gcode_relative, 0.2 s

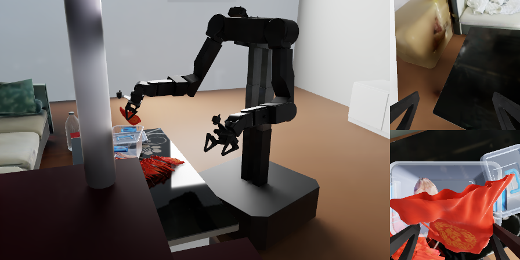R 605 -404 251, 28 -30 -91, -64 -77 5, 88. L 613 285 268, 84 10 -53, 1 -99 -17, 99. Base. Camera 1490 1201 820, -61 -72 -34, -76 65 0

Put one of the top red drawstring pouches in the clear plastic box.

T1 G91 G1 X4.4 Y-18.2 Z1.6 A-1.3 B-0.3 C-1.2 S81.8
